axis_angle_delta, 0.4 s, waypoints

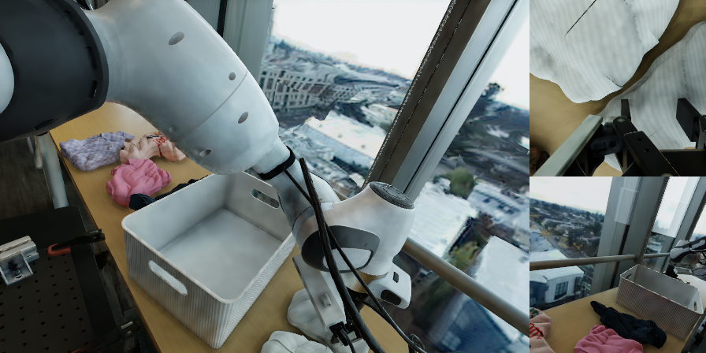R 704 -309 41, 6 -4 -100, 35 94 -2, 48. Camera 304 -414 552, 61 63 -49, 78 -58 22

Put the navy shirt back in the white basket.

position: -0.8 2.5 8.4; rotation: -0.04 -0.94 0.33 0.8; gripper: 4.7
